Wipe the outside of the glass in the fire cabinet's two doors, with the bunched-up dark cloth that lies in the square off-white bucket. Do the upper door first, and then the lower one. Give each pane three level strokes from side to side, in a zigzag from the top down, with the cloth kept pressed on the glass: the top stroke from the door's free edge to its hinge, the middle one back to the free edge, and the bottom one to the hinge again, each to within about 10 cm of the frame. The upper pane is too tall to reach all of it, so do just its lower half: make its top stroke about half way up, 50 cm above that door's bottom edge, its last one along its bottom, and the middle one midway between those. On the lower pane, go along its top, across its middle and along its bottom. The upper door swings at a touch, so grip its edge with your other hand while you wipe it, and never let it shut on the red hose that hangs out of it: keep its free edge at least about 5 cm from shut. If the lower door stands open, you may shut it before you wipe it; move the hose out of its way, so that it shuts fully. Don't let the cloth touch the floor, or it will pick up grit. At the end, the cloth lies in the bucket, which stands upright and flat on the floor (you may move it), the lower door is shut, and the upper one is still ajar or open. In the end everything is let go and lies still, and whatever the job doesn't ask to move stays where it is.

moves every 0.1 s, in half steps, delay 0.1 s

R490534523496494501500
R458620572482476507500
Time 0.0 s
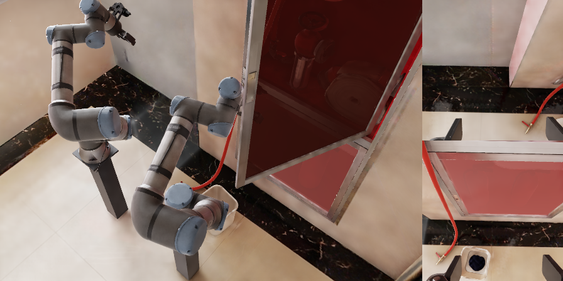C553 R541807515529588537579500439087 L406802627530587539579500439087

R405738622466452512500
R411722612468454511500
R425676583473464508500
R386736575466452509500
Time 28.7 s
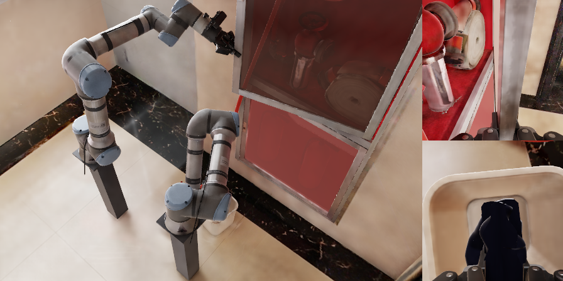C553 R508999527493599510581500558036 L534779577579547461456500410014

R500460500 L502502503
R500466500 L501502502
R500468500 L501502502500500500486
R500472500
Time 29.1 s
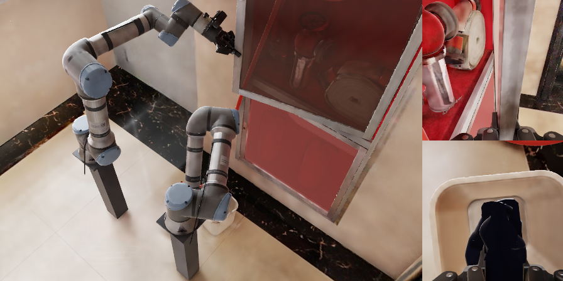C553 R508999527493599510581500558036 L534779578579547461456500410014

R500472500
R499474498
R499476498
R499478498
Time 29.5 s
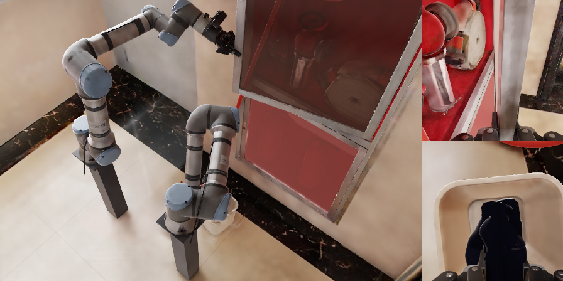C553 R508999527493599510581500558036 L534779578579547461456500410014

R500480500
R500482500
R500484500
R500486500
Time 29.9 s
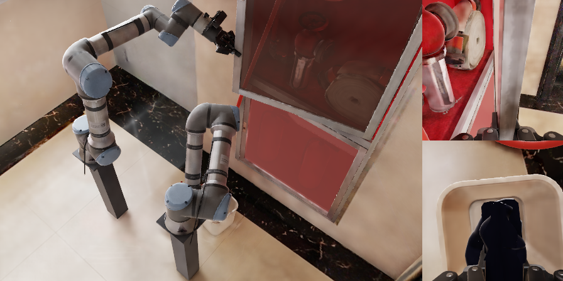C553 R508997527493599510581500558036 L534779578579547461456500410014

R499488498
R499488498
R499490498
R500490500
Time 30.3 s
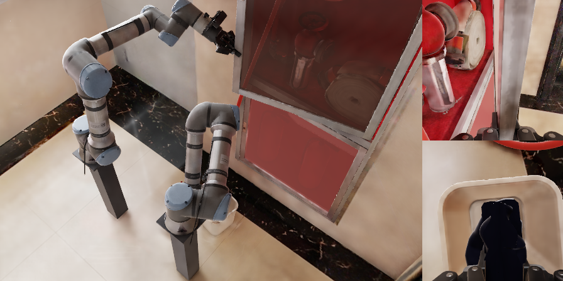C553 R508995527493599510581500558036 L534779578579547461456500410014

R500490500
R500490500
R500490500
R499490498
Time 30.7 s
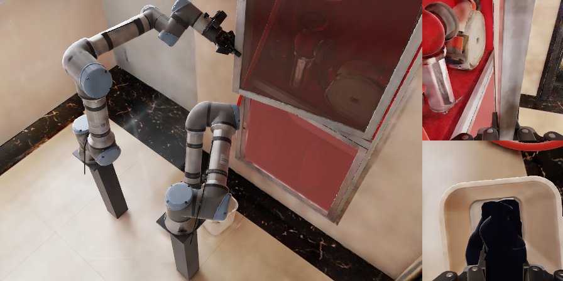C553 R508994527493599510581500558036 L534779578579547461456500410014

R499490498
R499490498
R500490500
R500492500
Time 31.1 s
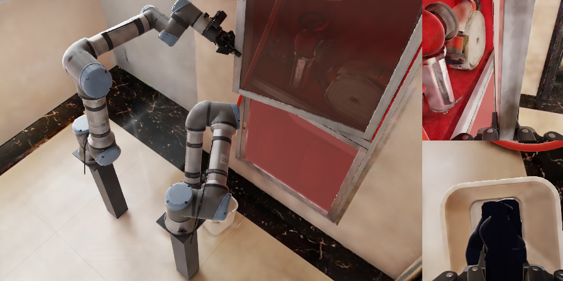C553 R508993527493599510581500558036 L534779578579547461456500410014

R500494500
R502496499
hold
hold
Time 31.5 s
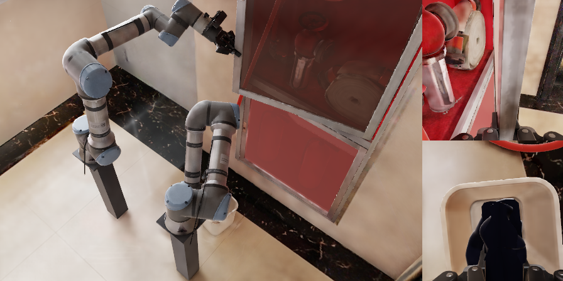C553 R508993527493599510581500558036 L534779578579547461456500410014

hold
hold
hold
hold
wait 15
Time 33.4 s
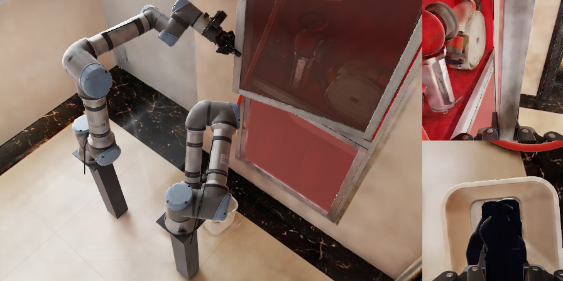C553 R508992527493599510581500558036 L534779578579547461456500410014

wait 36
R500498503
R502488512503502500490
R507474525504504502490
R514456543507506502490
R522434559510510503490
R530414573511512504490
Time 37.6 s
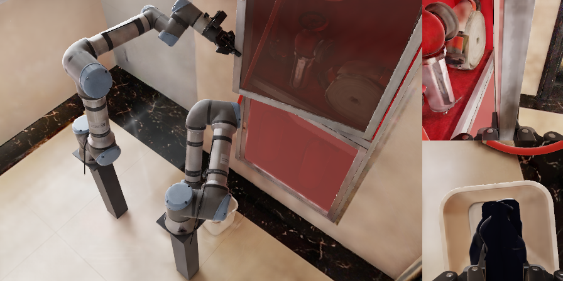C553 R509990530493599511582500557036 L534779578579547461456500410014

R537392585514514504490
R546368593517516505490
R555346597519518505490
R562322597522520505490
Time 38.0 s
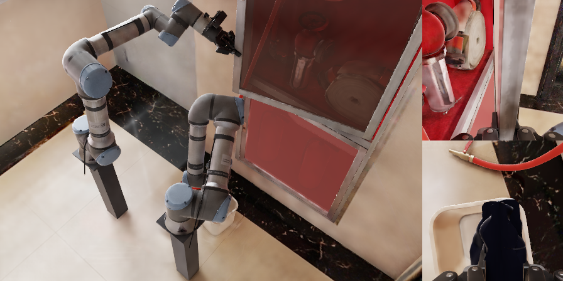C553 R513978540492598517585498553036 L534779578579547461456500410014

R568302592523522507490
R573282582526524507490
R578264568526524507490
R562314545521520504490
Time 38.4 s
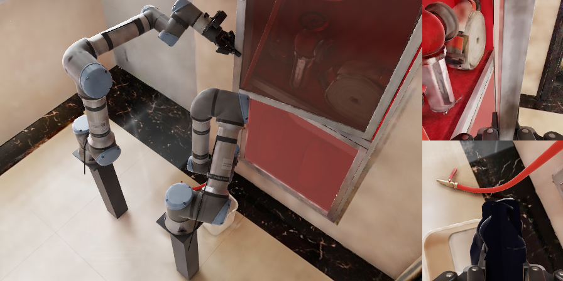C553 R521955551491596527589496545036 L534779578579547461456500410014

R562302533521520504490
R562290517524520504490
R565264502527522504490
R567242485528524503490
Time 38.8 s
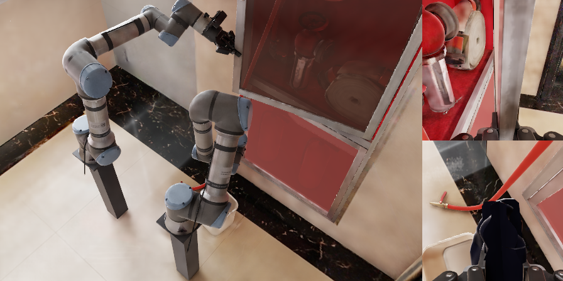C553 R529931556492593537593494536036 L534779578579547461456500410014

R551296480522518503490
R545292464524520501490
R539288446524520501490
R535274429527522502490
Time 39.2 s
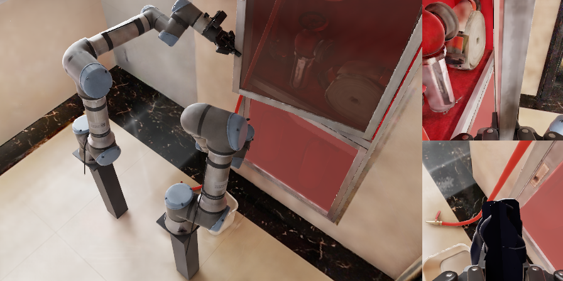C553 R536903554495588547596491527036 L534779578579547461456500410014

R526264410528522500490
R515266394528522500490
R503276382530522499490
R491292374527520499490
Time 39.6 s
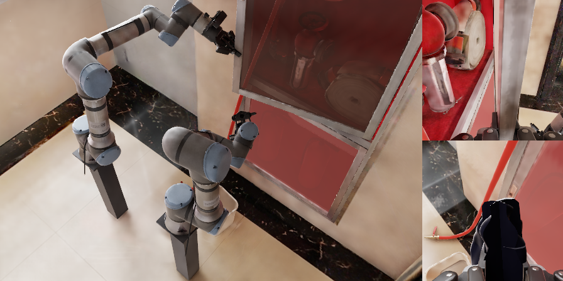C553 R539876545499582557598489517036 L534779578579547461456500410014

R482310368527520499490
R472330369526518497490
R463352371523518497490
R458372377522516495490
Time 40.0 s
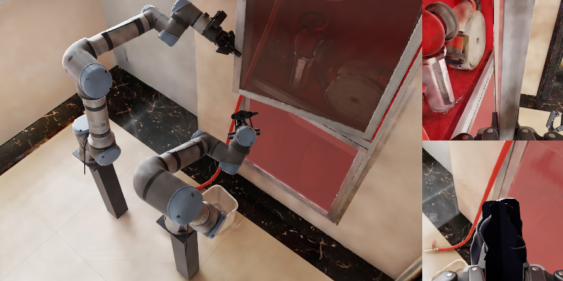C553 R538852530505575566599487508036 L534779578579547461456500410014

R456392387520514497490
R456410397517512496490
R457426411516510498490
R461442426513510497490
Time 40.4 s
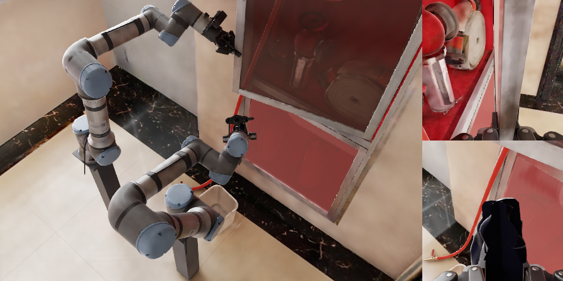C553 R533837516510569571599485501036 L534779578579547461456500410014

R468456441510508497490
R476470457507506499490
R485482471
R492490483
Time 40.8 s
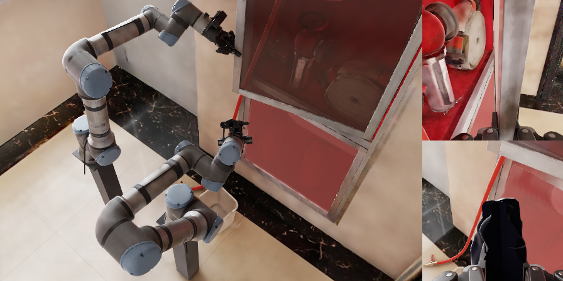C553 R529831508513566574599484497036 L534779578579547461456500410014

R495496491
R496498495
hold
R502490503
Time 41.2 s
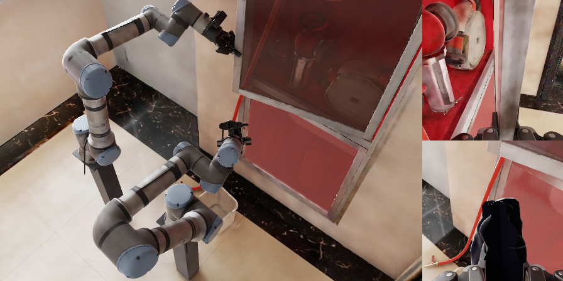C553 R528831507514565575599484496036 L534779578579547461456500410014

R514464517500504497490
R528420539501508494490
R542366566504512492490
R552310594507516489490
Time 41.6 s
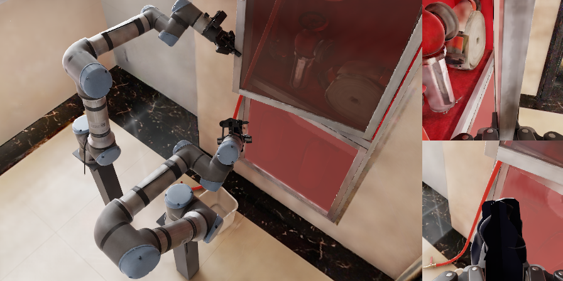C553 R530827509515565574598483494036 L534779578579547461456500410014

R558258620514522489490
R544298600514518492490
R537266614519522492490
R527236624526524494490
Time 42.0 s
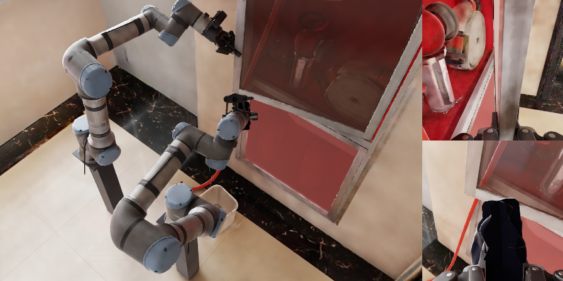C553 R536803520524561575597479486036 L534779578579547461456500410014

R517284602522520495490
R509248613529522498490
R502314583523516500490
R495278593530518502490
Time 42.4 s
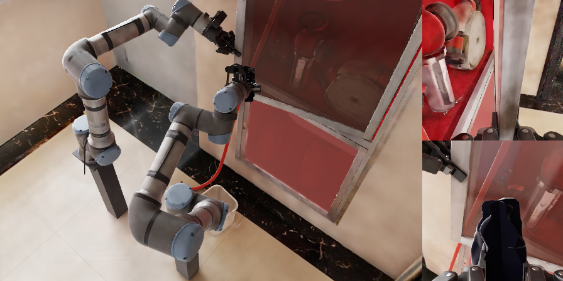C553 R539774534532553578595479475036 L534779578579547461456500410014

R483250598537520504490
R486294578529516505490
R476278578535518508490
R469280571537518511490
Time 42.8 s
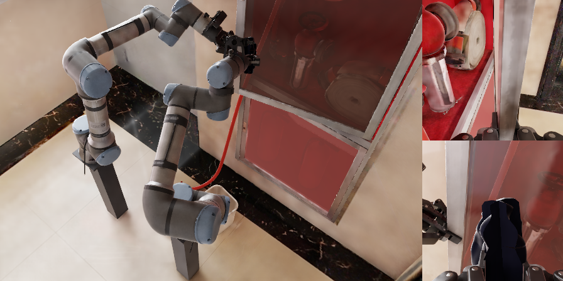C553 R538748544538543582593484466036 L534779578579547461456500410014

R466282566540516514490
R465304556537514514490
R471348541530510512490
R480400526519508508490
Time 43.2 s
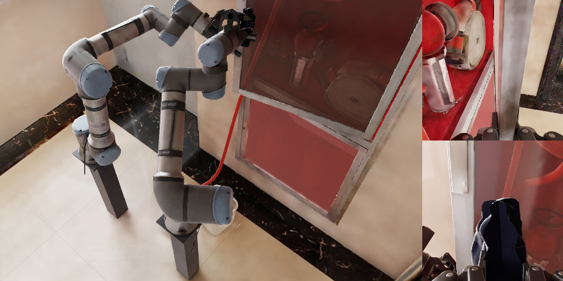C553 R534722552541532585591494458036 L534779578579547461456500410014

R487442516512504506490
R493470508507502502490
R497486505
R498492504
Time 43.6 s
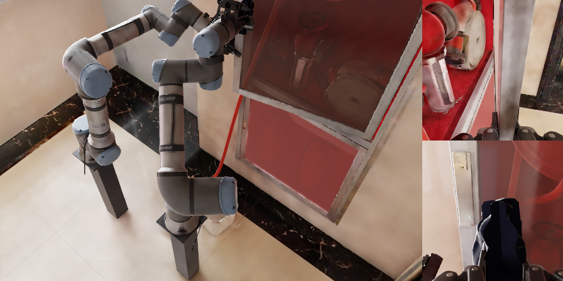C553 R532713554543528586590500456036 L534779578579547461456500410014

R500496503
R500496503
hold
R507500509
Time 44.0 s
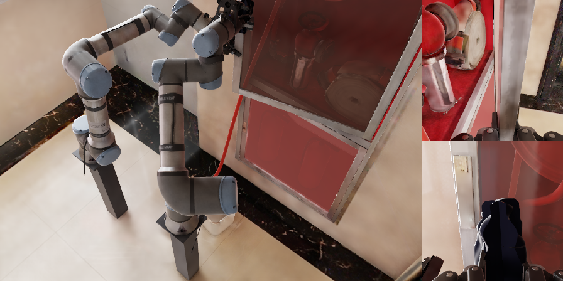C553 R532712554543527586590500456036 L534779578579547461456500410014

R517500518
R524502524
R531502529
R532502528
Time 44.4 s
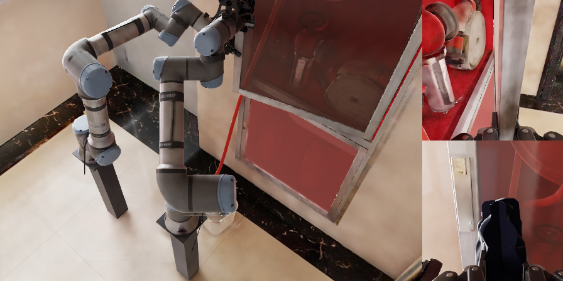C553 R533712556543527586590500456036 L534779578579547461456500410014

R533502519
R534502511
R534502504
R533500499
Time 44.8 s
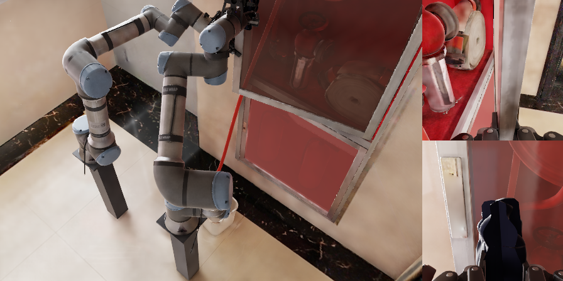C553 R537712559543527586590500456036 L534779578579547461456500410014

R529500498
R527500496
R525502496
R523502497
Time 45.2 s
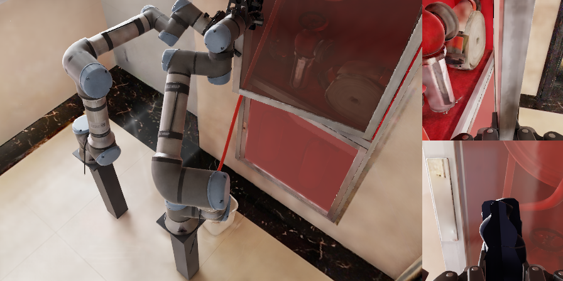C553 R541712559543527586590500456036 L534779578579547461456500410014

R520502497
R519502498
R516500498
R514500499
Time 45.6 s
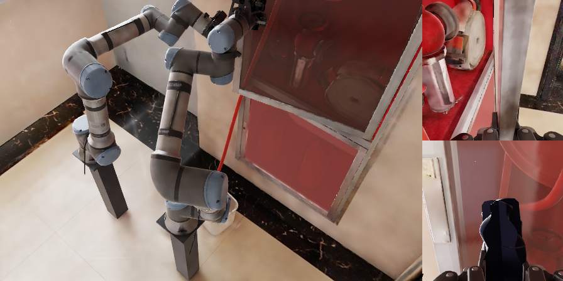C553 R543712559543527586590500456036 L534779578579547461456500410014

R513500500
R511502501
R510502503
R508502501
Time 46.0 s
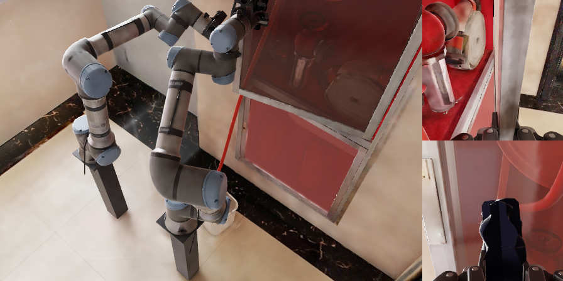C553 R545712559543527586590500456036 L534779578579547461456500410014

R508502501
R507502502
R508502504
R508502504
